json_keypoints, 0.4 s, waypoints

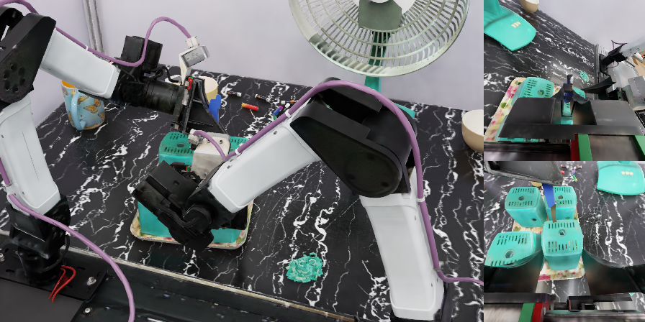R 196 72 72, 94 10 -34, 11 -99 0, 82. L 296 95 153, 15 -97 -20, -89 -22 40, 11. Camera -475 -183 714, 76 23 -61, 30 -95 0
{"right": {"points": [84.0, 59.9, 112.4, 190.6, 123.1, 71.8, 202.0, 21.5, 72.2]}, "left": {"points": [278.0, 210.7, 177.5, 282.2, 91.2, 159.5, 309.7, 98.0, 147.0]}}

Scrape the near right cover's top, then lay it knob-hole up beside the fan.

{"right": {"points": [83.5, 59.8, 111.7, 191.7, 103.1, 69.7, 198.8, 42.0, 70.3]}, "left": {"points": [254.5, 211.5, 159.0, 261.5, 94.1, 133.4, 278.3, 98.9, 123.6]}}
